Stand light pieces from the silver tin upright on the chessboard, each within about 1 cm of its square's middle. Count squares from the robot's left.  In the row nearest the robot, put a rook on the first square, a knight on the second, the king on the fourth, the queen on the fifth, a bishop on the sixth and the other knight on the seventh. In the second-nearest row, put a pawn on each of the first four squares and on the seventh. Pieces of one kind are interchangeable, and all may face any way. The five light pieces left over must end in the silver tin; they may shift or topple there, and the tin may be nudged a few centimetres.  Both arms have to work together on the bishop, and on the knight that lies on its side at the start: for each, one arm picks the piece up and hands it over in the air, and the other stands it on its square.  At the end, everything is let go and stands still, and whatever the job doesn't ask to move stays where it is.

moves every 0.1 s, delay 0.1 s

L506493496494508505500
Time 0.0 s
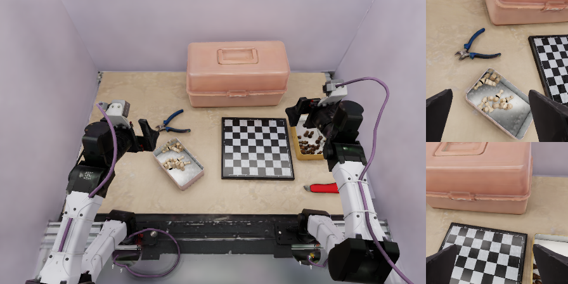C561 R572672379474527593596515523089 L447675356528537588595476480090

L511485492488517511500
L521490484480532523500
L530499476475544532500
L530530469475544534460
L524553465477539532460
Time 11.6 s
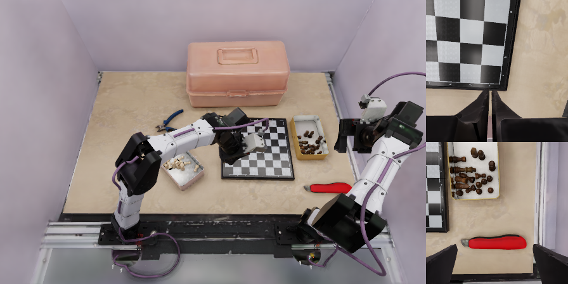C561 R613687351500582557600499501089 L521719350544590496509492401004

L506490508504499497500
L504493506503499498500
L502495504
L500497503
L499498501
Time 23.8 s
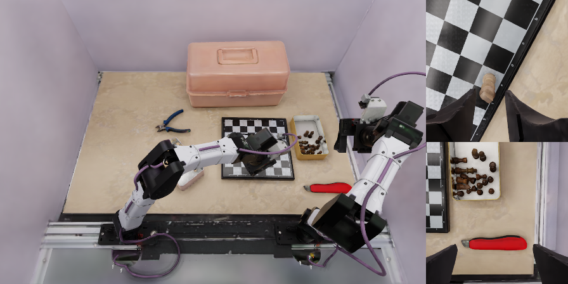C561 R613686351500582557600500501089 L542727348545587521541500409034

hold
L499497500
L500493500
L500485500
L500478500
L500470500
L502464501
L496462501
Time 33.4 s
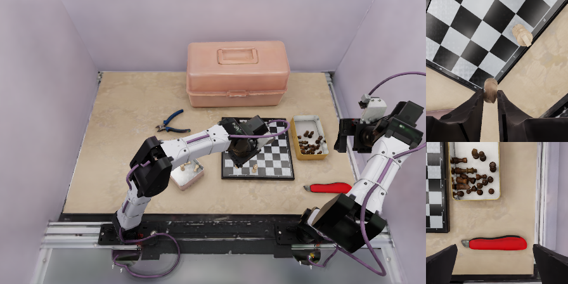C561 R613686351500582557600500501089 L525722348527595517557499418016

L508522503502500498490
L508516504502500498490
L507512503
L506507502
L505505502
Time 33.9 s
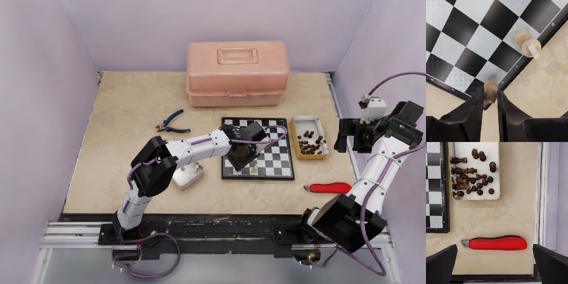C561 R613686351500582557600500501089 L526727349528594518557499418016

L504504501
L503504501
L502504500
L502504500
L502503500
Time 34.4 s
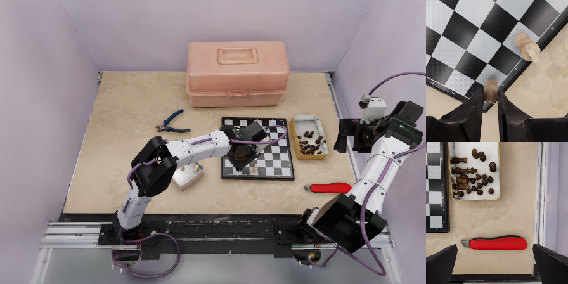C561 R613686351500582557600500501089 L527728349529594519557499418016

L501502500
hold
L501498500
L501498500
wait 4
L501501500
L501502500
L500504501
L500506500
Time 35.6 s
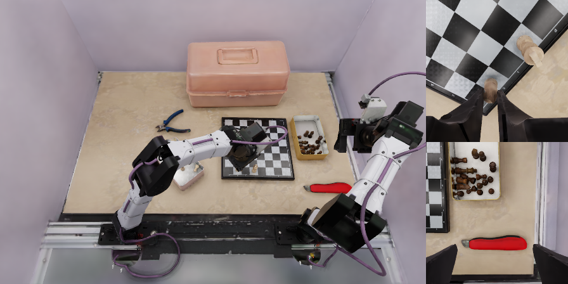C561 R613686351500582557600500501089 L527728350529594519557500418016

L499507500
L499506499
L498505499
L498505498
L498505498500500501518
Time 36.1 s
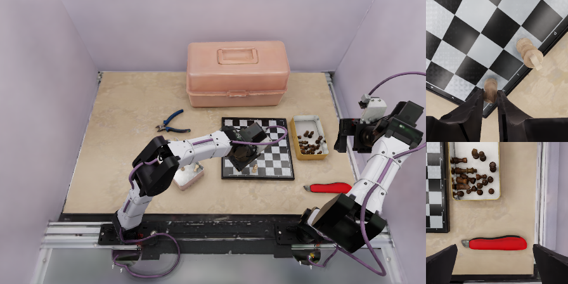C561 R613686351500582557600500501089 L527729350529594520557500418016

L498505498500500501518
L498503499500500501516
hold
hold
hold
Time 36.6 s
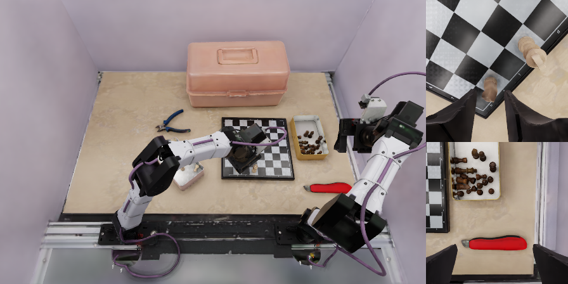C561 R613686351500582557600500501089 L527730350528594520557500418033

hold
L500496500
L500492500
L500482500
L500472500
L501463500
L502457500
L496457500
L490458499500501500500
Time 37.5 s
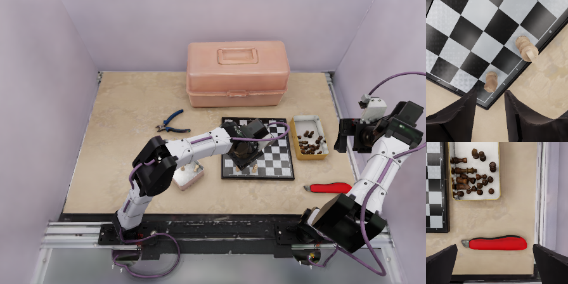C561 R613686351500582557600500501089 L528722351528594520557500418033

L468459501501505499500
L449456503502508497500
L422458508504513493500
L406463514506516490500
L399479516507521488487
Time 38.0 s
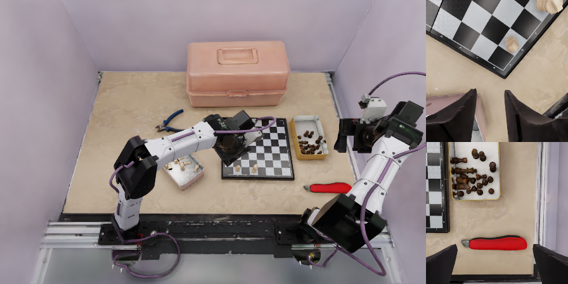C561 R613686351500582557600500501089 L505714352528594519554501416033

L402493517508524486487
L416506515507527486490
L427512513507528487500
L454514510507526488500
L474515506507524489500
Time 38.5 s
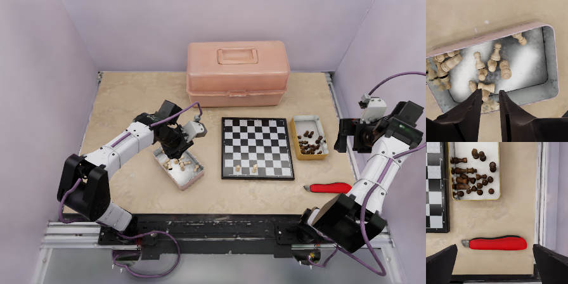C561 R613686351500582557600500501089 L465719357538591516542498409021

L496508502507519490500
L508502501506515491500
L512496501505510492500
L510493502504507493500
L508493500502505494500
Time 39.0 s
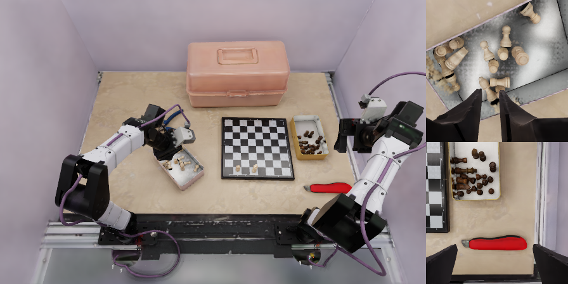C561 R613686351500582557600500501089 L462723358544589514529501404021

L507493498501504494500
L506493497501504494500
L506493497501504494500
L505494498501503495500
L504494498501502497500
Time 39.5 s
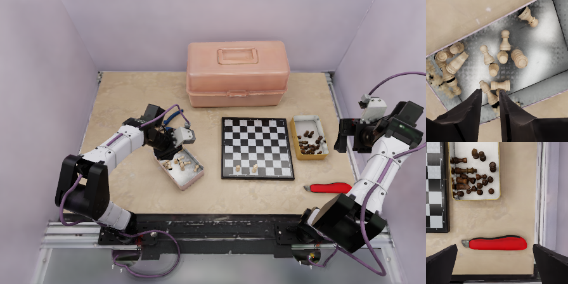C561 R613686351500582557600500501089 L463723358547587513526501404021

L502495499
L501497499
hold
hold
hold
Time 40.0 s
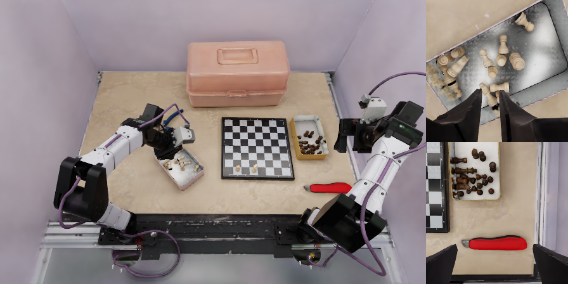C561 R613686351500582557600500501089 L464722358549586514525501403021

L500505500
L500508500
L501516500
L503521502
L503520503
L504520505
L504519505
